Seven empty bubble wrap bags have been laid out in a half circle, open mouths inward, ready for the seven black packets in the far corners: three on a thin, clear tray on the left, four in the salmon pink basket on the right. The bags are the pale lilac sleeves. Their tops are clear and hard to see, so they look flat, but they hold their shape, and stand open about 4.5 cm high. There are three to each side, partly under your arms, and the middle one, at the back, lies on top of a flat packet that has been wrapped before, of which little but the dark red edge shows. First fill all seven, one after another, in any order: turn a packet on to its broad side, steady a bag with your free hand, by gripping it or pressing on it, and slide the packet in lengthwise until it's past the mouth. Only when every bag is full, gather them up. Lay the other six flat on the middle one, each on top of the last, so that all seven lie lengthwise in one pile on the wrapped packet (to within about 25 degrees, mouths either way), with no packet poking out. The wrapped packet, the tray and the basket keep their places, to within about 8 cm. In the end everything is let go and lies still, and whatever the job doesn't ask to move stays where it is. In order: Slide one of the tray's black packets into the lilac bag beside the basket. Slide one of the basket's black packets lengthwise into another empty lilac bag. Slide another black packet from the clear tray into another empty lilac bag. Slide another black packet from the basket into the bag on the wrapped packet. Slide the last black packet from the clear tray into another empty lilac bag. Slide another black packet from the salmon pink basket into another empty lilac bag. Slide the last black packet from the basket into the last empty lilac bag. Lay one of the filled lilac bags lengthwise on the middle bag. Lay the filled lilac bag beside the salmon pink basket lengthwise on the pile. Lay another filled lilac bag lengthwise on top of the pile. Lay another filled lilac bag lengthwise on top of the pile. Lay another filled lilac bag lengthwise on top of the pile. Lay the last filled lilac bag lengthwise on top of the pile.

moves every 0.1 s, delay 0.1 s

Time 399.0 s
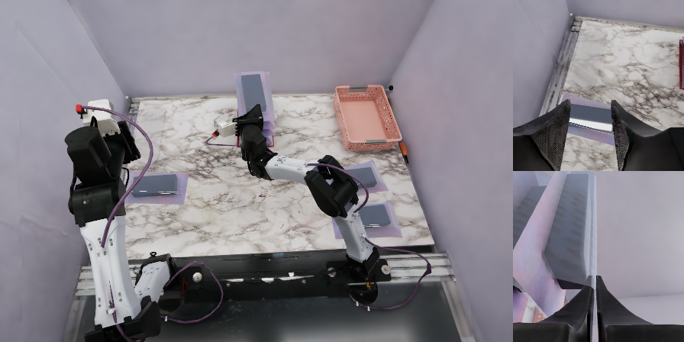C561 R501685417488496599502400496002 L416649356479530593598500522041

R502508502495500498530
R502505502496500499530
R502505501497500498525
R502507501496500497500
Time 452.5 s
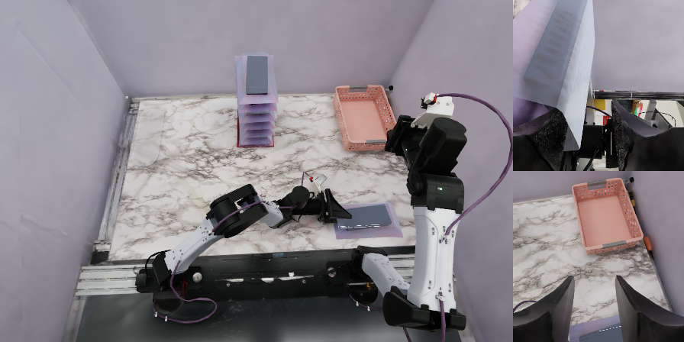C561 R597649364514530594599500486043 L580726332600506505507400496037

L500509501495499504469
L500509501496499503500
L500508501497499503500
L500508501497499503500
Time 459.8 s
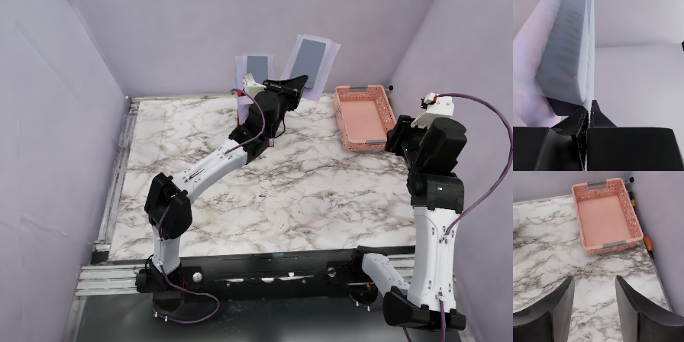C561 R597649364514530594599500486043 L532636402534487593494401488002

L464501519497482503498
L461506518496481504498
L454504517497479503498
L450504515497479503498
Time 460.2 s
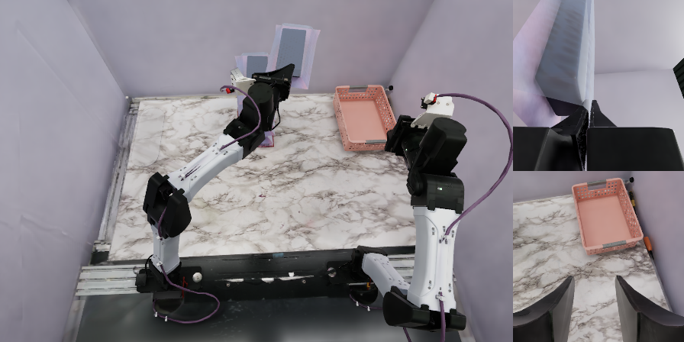C561 R597649364514530594599500486043 L523634407519487597496401488002

L449504512497479503498
L460503505498484503498
L469505503498488502498
L478505500499493501498
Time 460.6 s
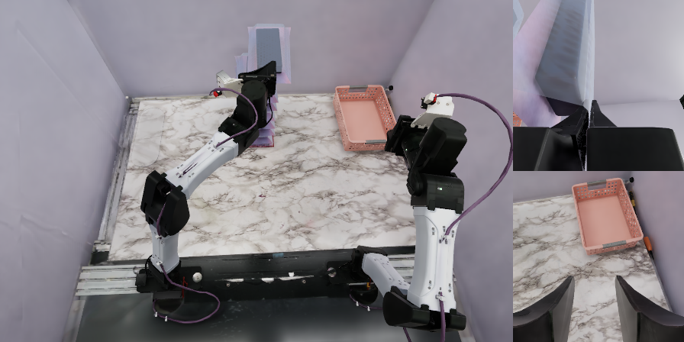C561 R597649364514530594599500486043 L511638413501490600500400490002

L483506500499495500498
L484505501499496500498
L485501500500496499498
L488499499501497499498
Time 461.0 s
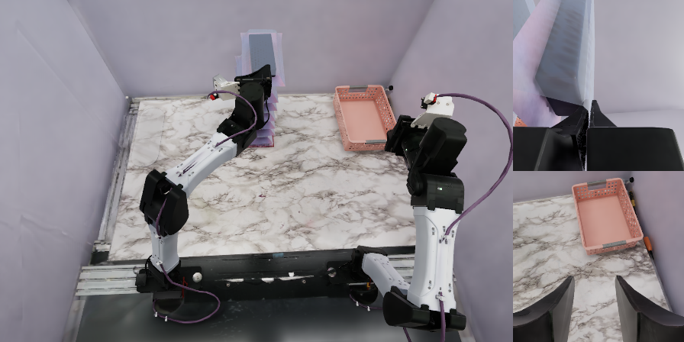C561 R597649364514530594599500486043 L508642415497493600502400493002

L490501499501497499498
L491502499500497499498
L491503499500497499498
L491504500500497499498
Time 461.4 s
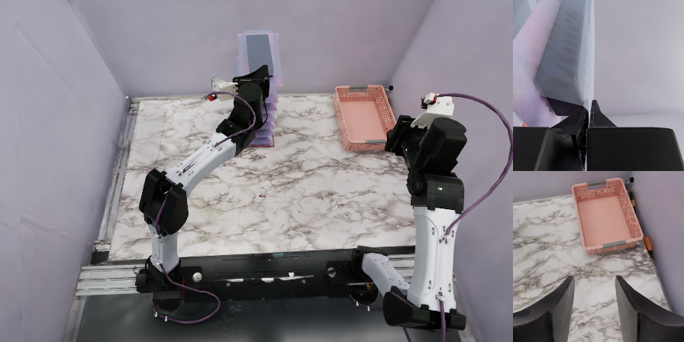C561 R597649364514530594599500486043 L506643416496493600502400493002

L492504500
L493502499
L494500498
L495500498
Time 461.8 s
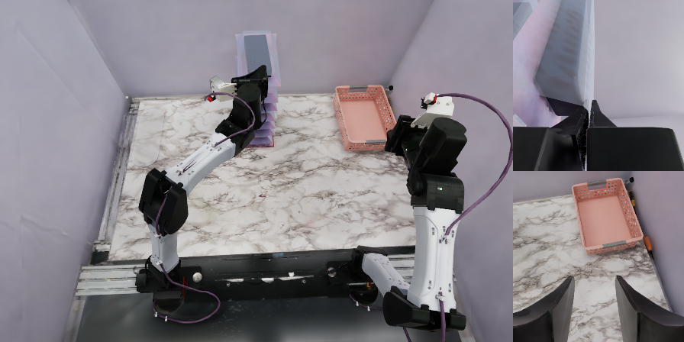C561 R597649364514530594599500486043 L505644417495493600502400493002

L496501498
L496501498
L496501498
L496498498
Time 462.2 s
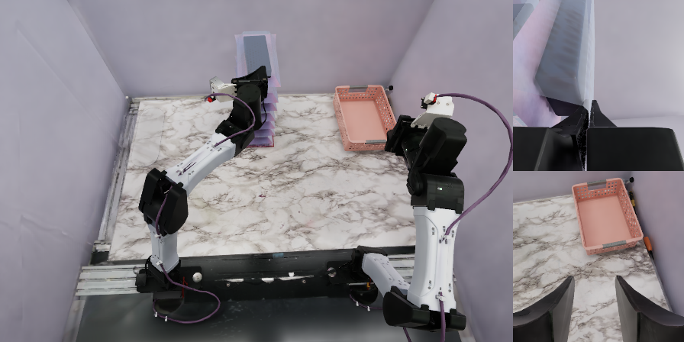C561 R597649364514530594599500486043 L505645417494493600502400493002

L497495497
L497493497
L498493497
L498493497
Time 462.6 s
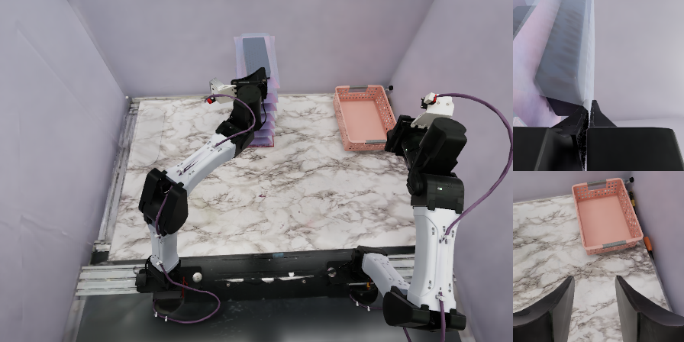C561 R597649364514530594599500486043 L504646417493494600502400494002

L499495498
L500497499
hold
L501502501
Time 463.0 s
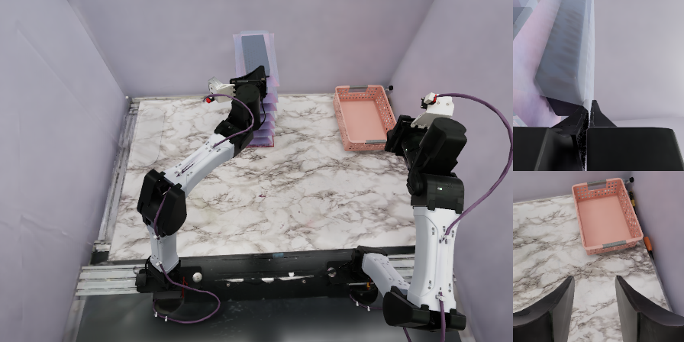C561 R597649364514530594599500486043 L504644416493493599502400493002

L501502501
L501502501
L501502501
L501502501
L501502501
L501502501
L501502501
L501502501
hold
L500509502498500500498
L501516503497500500498
L500523504496500500498
L500529505495500501498
L500525505495500501498
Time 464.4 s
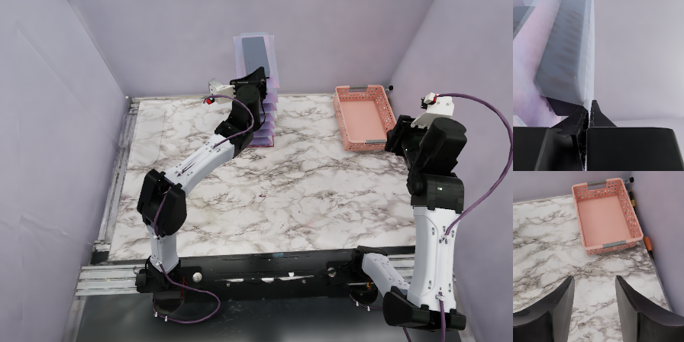C561 R597649364514530594599500486043 L503646416493494600501400494002

L500518504496500500498
L501513504495500500498
L502515504494500501498
L502516505493500501498
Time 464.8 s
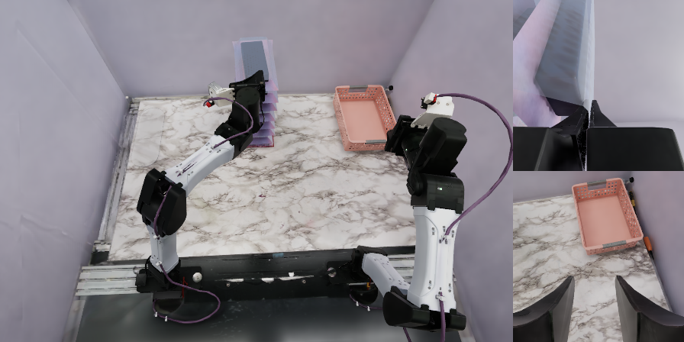C561 R597649364514530594599500486043 L503649417493496600500400496002

L502513505494500502529
L502510504495500501529
L502507504497500501525
L502514504495500503500
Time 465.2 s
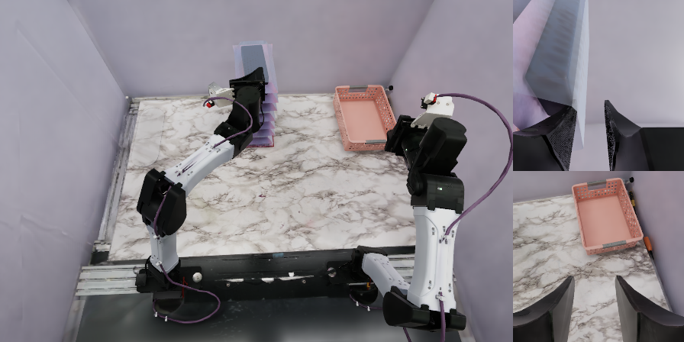C561 R597649364514530594599500486043 L503649417493498600497400498029

L502517504495500504500
L502516504495500504500
L502515504495500504500
L503513500495500504512
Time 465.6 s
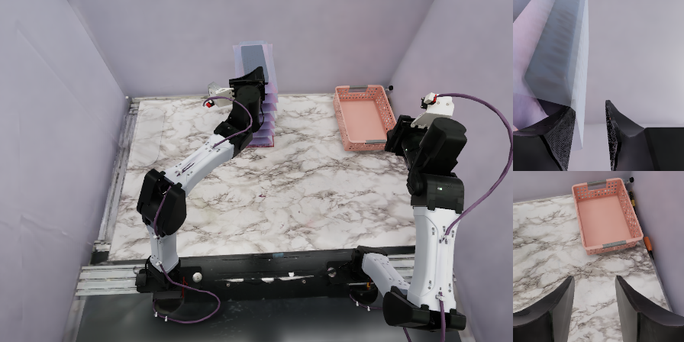C561 R597649364514530594599500486043 L503649417492499600498400498030

L503512497495500503512
L503513495495500503510
L503516492494500504500
L504516489494500504500
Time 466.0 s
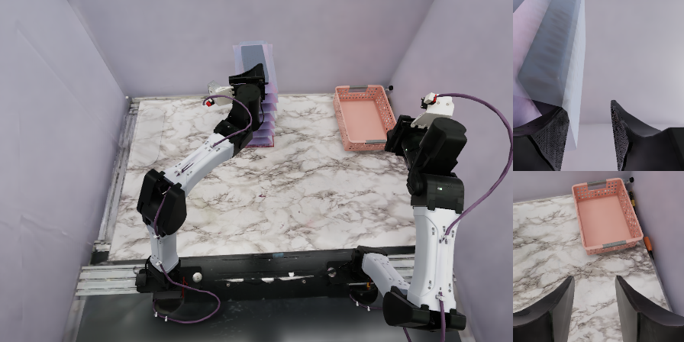C561 R597649364514530594599500486043 L503647417492498600496400498041

L504515487494500505500
L504515488494501505500
L503514489495500504500
L502510490496501503500
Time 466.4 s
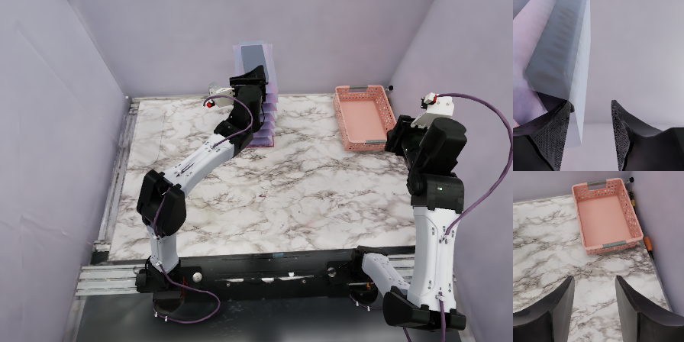C561 R597649364514530594599500486043 L503650416492502600498400501042

L502503490
L502500491
L502498490
L502497491
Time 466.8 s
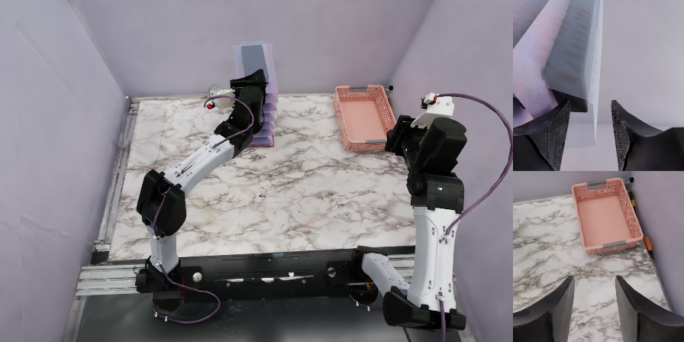C561 R597649364514530594599500486043 L503653416492505600501400505042

L500494493
L500492495
L500495498
L499500501
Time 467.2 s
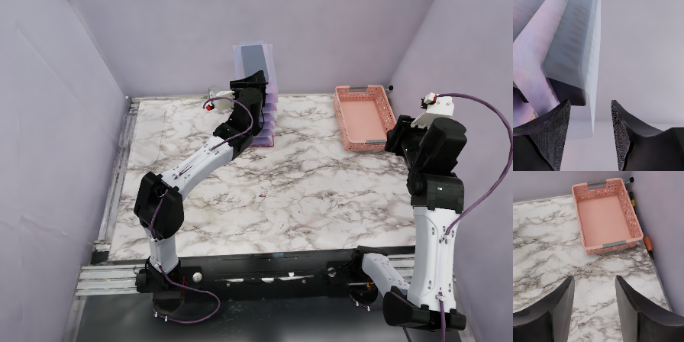C561 R597649364514530594599500486043 L503651414493504600500400504042

L500502502
L500502502
L501502501
L501502501
L501502502
L501501502
hold
L501501501
L501501501
L501501501
L501502501
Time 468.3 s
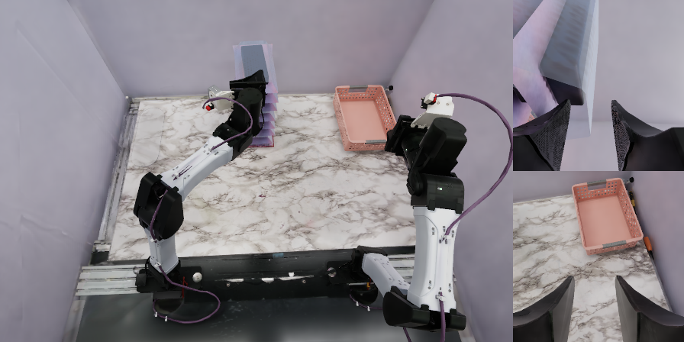C561 R597649364514530594599500486043 L503651413493504600500400504042

L501502501
L501502501
L501502501
L502503486
L503503471
L503503461
L501490451
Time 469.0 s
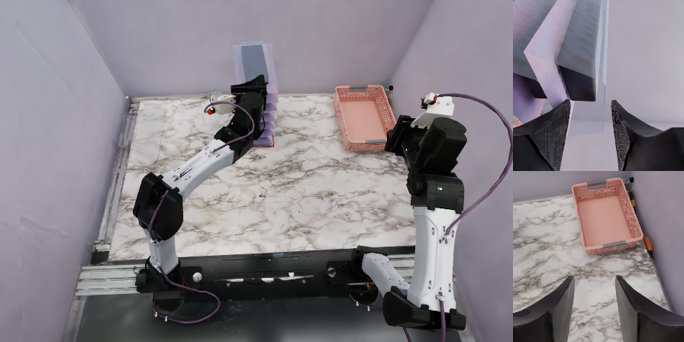C561 R597649364514530594599500486043 L504655410493506600502400506042

L496483451
L493482456502497498500
L491484469502497498500
L491487475502497499526
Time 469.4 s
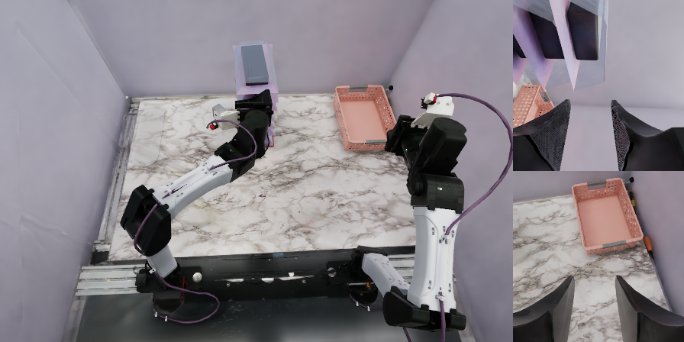C561 R597649364514530594599500486043 L508653396496505600501400505042

L491492479501497500526
L493493479500497500519
L494490479
L494489481
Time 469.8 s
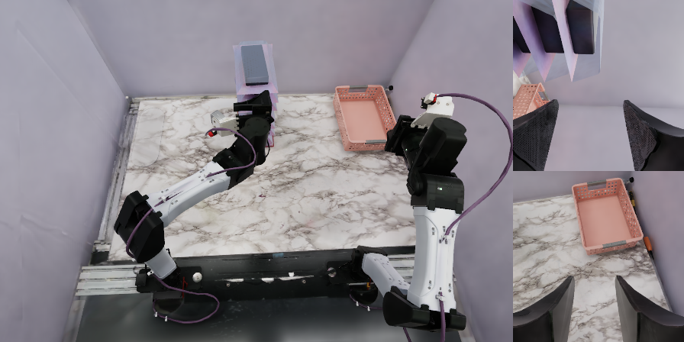C561 R597649364514530594599500486043 L507652390494504600501400504068

L491493484
L491496487
L492499488
L493500487
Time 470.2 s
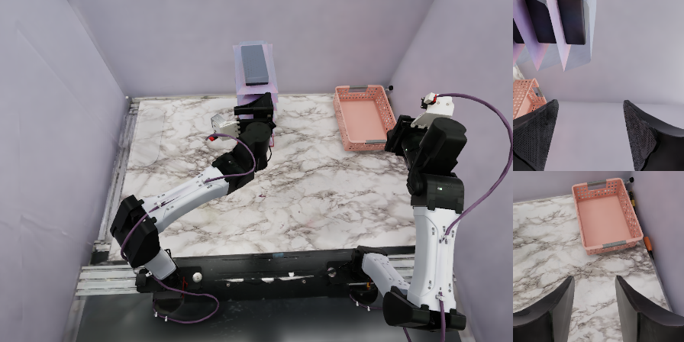C561 R597649364514530594599500486043 L507649386493503600499400503068

L493500488498499502500
L494500490
L493499493
L493501496498499503500
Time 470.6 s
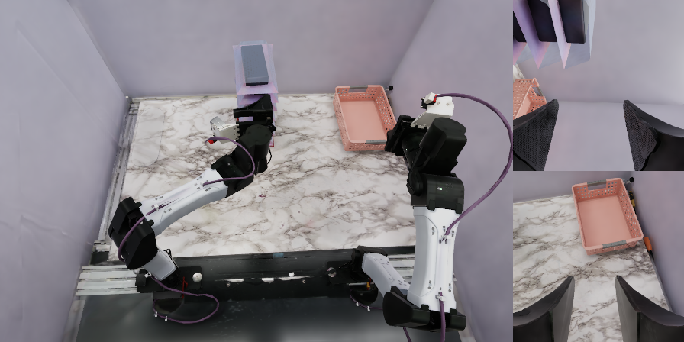C561 R597649364514530594599500486043 L507649384493503600498400503068

L494501496498499503500
L494501496498500503500
L494501496
L494500497
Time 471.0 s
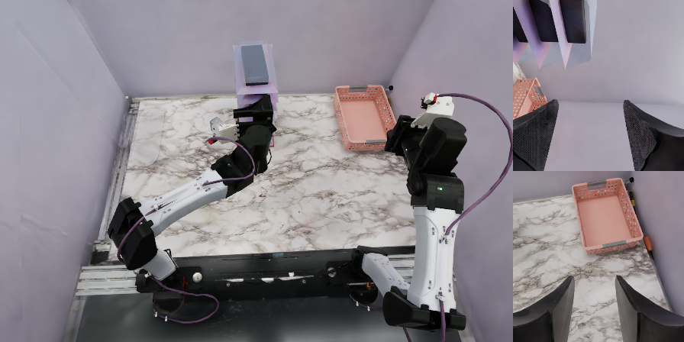C561 R597649364514530594599500486043 L507649384493503600499400503068

L497500497
hold
L501504500
L501503501
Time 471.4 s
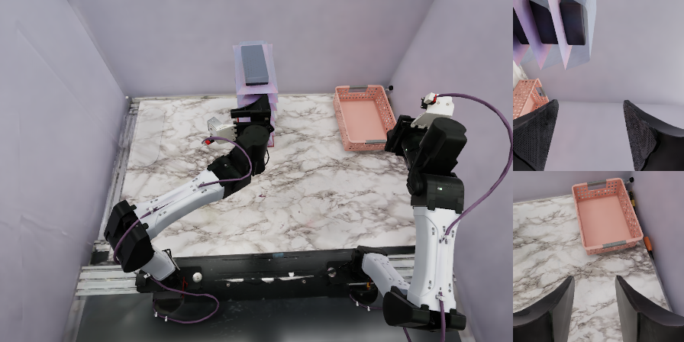C561 R597649364514530594599500486043 L506648383493504600500400504068

L501502501
hold
hold
hold
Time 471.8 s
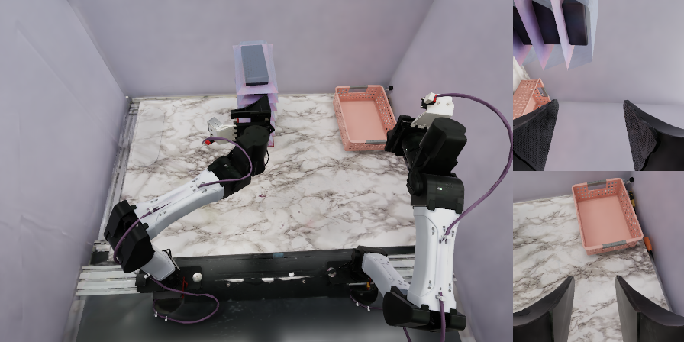C561 R597649364514530594599500486043 L506649383493504600501400504068

hold
hold
hold
hold
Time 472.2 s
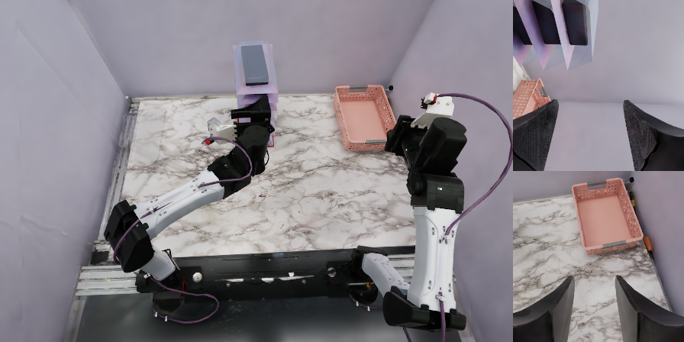C561 R597649364514530594599500486043 L506649383493504600501400504068

hold
hold
hold
hold
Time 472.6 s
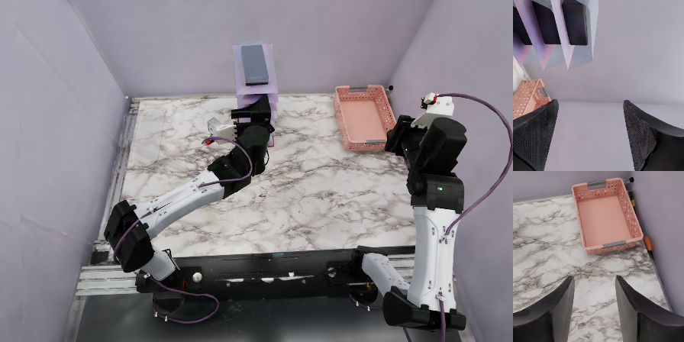C561 R597649364514530594599500486043 L506649383493504600501400504068

hold
hold
hold
hold
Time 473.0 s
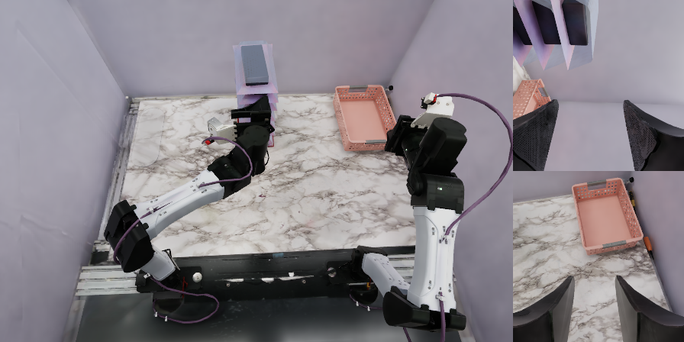C561 R597649364514530594599500486043 L506649383493504600501400504068

done
